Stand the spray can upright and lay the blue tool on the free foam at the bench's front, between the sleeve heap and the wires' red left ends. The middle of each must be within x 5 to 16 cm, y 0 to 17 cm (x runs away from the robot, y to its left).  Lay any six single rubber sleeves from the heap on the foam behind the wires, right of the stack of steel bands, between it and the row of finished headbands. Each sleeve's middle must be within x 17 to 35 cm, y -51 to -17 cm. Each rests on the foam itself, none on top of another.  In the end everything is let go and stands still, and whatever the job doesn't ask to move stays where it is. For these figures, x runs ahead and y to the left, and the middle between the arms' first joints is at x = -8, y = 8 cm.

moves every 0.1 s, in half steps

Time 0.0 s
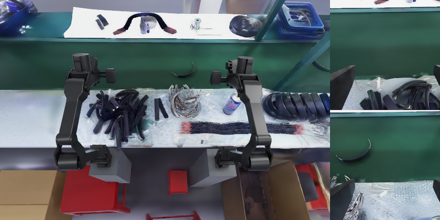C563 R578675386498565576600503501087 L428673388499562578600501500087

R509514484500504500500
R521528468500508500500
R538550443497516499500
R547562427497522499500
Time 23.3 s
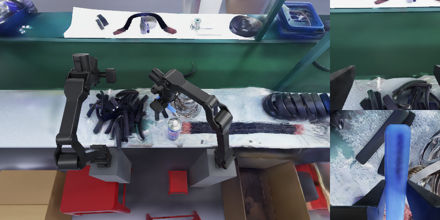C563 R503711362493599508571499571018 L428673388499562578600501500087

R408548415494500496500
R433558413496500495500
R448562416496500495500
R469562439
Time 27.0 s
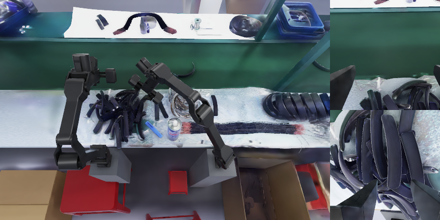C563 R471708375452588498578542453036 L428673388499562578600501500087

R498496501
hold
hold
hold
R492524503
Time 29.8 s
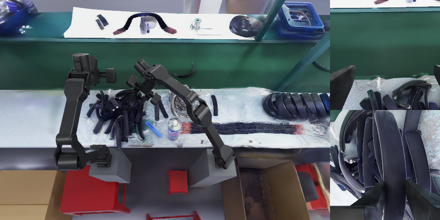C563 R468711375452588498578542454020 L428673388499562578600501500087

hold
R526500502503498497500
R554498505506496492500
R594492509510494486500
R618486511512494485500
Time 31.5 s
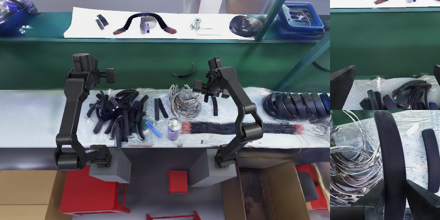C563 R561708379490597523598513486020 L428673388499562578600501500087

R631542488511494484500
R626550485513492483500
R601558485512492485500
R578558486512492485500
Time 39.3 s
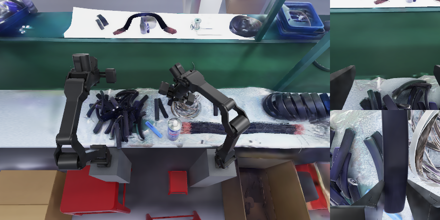C563 R515708372465593514591537482020 L428673388499562578600501500087

R632494534504494482500
R634500529504494480500
R635504524502494480500
R635508518502494480500
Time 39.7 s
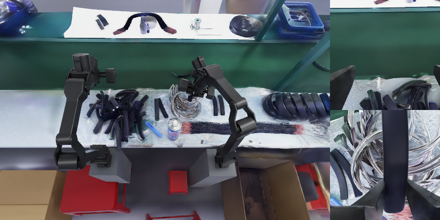C563 R542708378476596514596526487020 L428673388499562578600501500087

R635512513502494482500
R635520507502494482500
R635522501503494484500
R632528491503494484500
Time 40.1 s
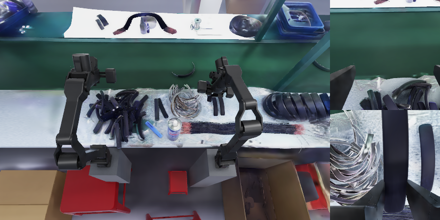C563 R569711379486598515598516492020 L428673388499562578600501500087

R631534488503494484500
R626540481503494484500
R626544474503494484500
R604546476503494484500
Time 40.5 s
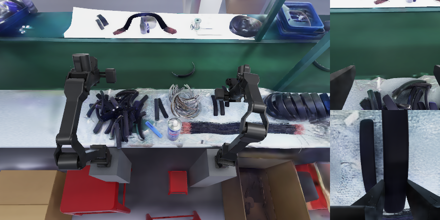C563 R594719374494598517600506496020 L428673388499562578600501500087

R579546478501494485500
R550552485501496491500
R535558490
R516558497
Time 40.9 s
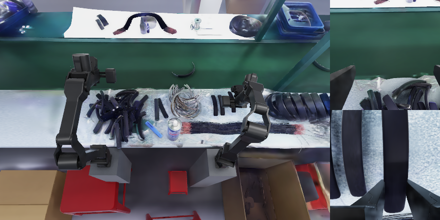C563 R604730371499598517600501499020 L428673388499562578600501500087

R508552499
R501538502
R501528502
R500514500500500500517
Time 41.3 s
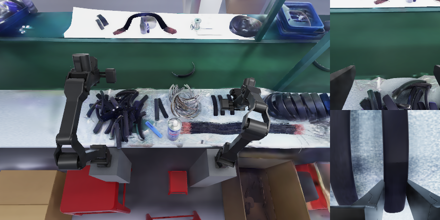C563 R604737371499598517600501498023 L428673388499562578600501500087

R500506500500500500517
R499502498500500500510
hold
hold
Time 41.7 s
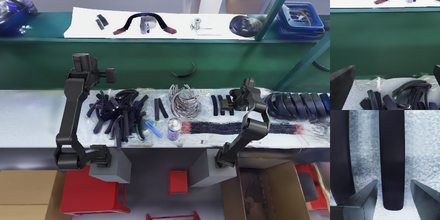C563 R604737371499598517600501498036 L428673388499562578600501500087

hold
hold
R497472497
R496444493
R475426494500500500496
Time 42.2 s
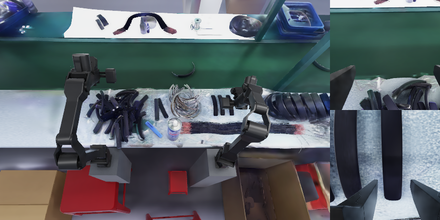C563 R603730371499598518600501499035 L428673388499562578600501500087

R451428493
R413446500501500504500
R387466502502498506500
R370476504500498506500
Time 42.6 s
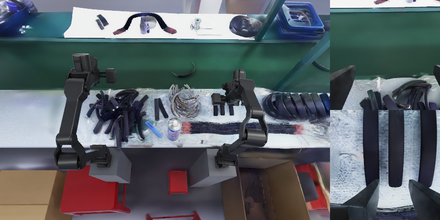C563 R585720371497598518600503500032 L428673388499562578600501500087

R368476502499498504500
R368474504501498504500
R368476504502498506500
R368478504
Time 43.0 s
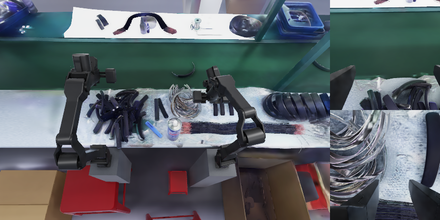C563 R559716372494598518600506501032 L428673388499562578600501500087

R366478503501498504500
R367478499502498506500
R370480495500498506500
R367484488500498506500
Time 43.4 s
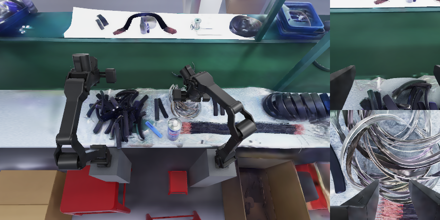C563 R532712371491598519600508503032 L428673388499562578600501500087

R367486481502498506500
R368490473502498506500
R369490468500498506500
R372496459500498506500
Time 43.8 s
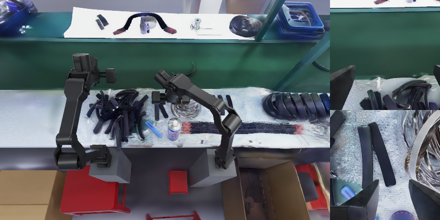C563 R506710366487597520599512505032 L428673388499562578600501500087

R375498454
R380502445501498504500
R380504439501498504500
R386508431499498504500
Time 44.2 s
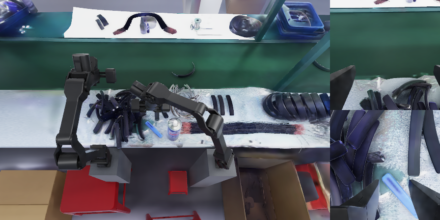C563 R481711355485597521599514507032 L428673388499562578600501500087

R388510426501498504500
R395514419502498506500
R402518415
R419516424499498504500
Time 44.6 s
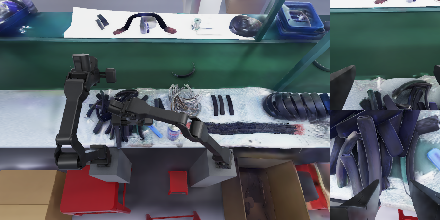C563 R461714338482596522598517508032 L428673388499562578600501500087

R436514435
R468508467
R488504489
hold
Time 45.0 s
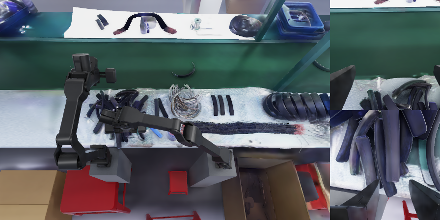C563 R455715332480595522598518508032 L428673388499562578600501500087

hold
hold
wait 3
R497520503
R496542506
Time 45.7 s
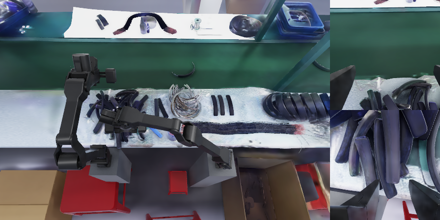C563 R455716332480595522598518508032 L428673388499562578600501500087

R494556508502502499500
R494558508
R492546509
R492540507
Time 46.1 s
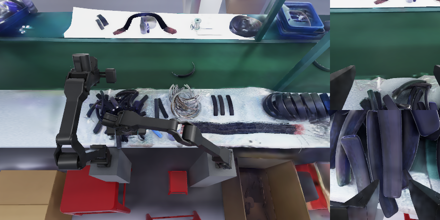C563 R454727334481595523598518508032 L428673388499562578600501500087

R492532507
R494528506
R496522506
R495522504
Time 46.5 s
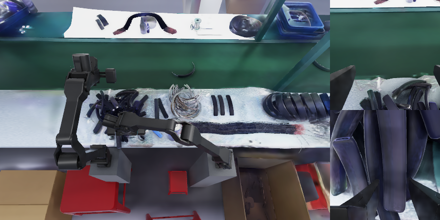C563 R452732335481595524598518508032 L428673388499562578600501500087

R498514501499500498485
R501510502499500498485
R501508502499500498495
R502508499
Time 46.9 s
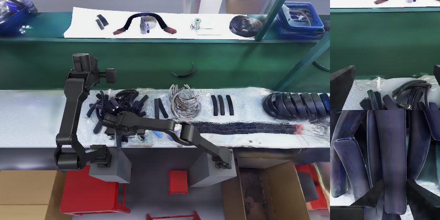C563 R452733336480595524598518508021 L428673388499562578600501500087

R502506499
R502506499
R502508499499500498507
R502508499
R502506499
R502506499
R505488496
R506470494
R506452494
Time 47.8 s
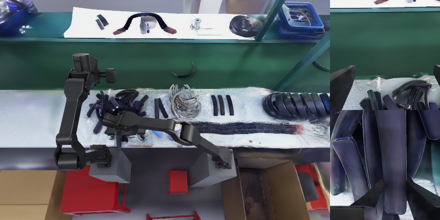C563 R453731335482596523598516508021 L428673388499562578600501500087

R504440494
R504442494
R506450494
R503470495
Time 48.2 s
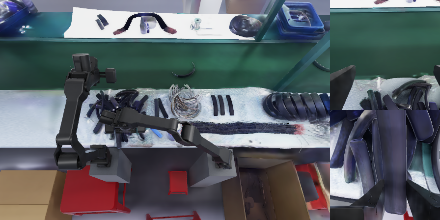C563 R454721334482596523598517508021 L428673388499562578600501500087

R501488497
hold
hold
hold
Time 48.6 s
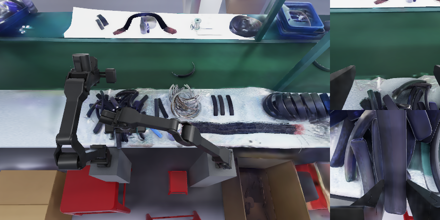C563 R454720334482596523598517508021 L428673388499562578600501500087

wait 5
R525490523497500499500
R550480549
R577472571495504497500
R591472577494504496500
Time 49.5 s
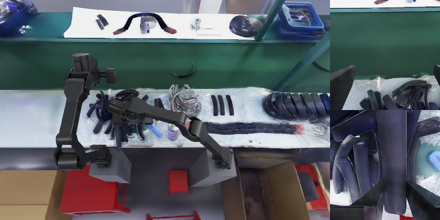C563 R465716344483596521599516506021 L428673388499562578600501500087

R603474575494502496500
R607476572493502498500
R611480566493502498500
R613484561493502498500
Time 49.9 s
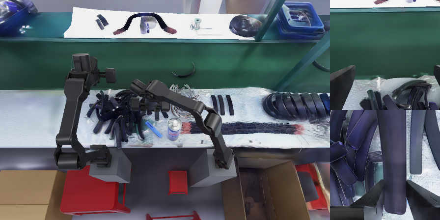C563 R484711357485597517599515503021 L428673388499562578600501500087

R620488555494502496500
R620492550494502496500
R624498543494502496500
R626500536492504496500
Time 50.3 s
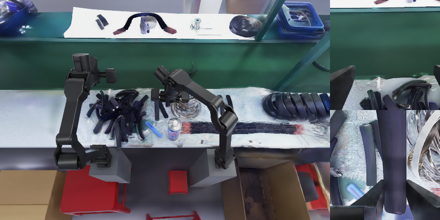C563 R508708367487598513599513501021 L428673388499562578600501500087

R627504527490504495500
R628508522489504493500
R630512515489502493500
R630516511490502495500
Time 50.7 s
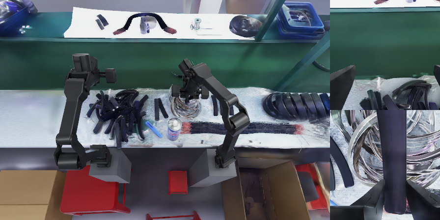C563 R534709372491599506599509497021 L428673388499562578600501500087

R630520505492504496500
R628522499492502496500
R630524496492502494500
R629524494492502494500
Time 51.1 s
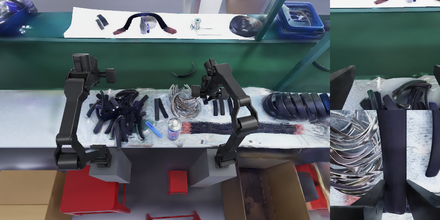C563 R560713373493600500600507494021 L428673388499562578600501500087

R629524494492504496500
R629526494492504496500
R628526493492502496500
R628526493492502494500
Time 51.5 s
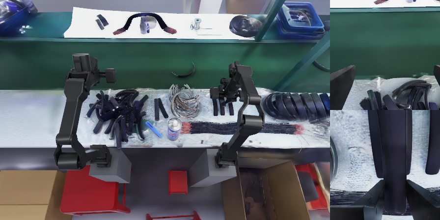C563 R588719371494600495599505491021 L428673388499562578600501500087

R625524494492502494500
R619524496494502496500
R596526497495502497500
R575530496494502496500
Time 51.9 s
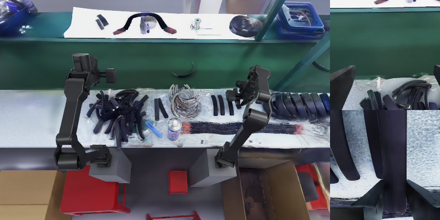C563 R610724370496599491599503490021 L428673388499562578600501500087

R549542500
R536554501
R519554500
R508546499
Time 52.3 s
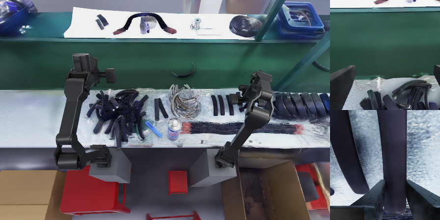C563 R616734370498599490599501489021 L428673388499562578600501500087

R503536501
R500528500
R500514500500500500516
R499506498500500500516
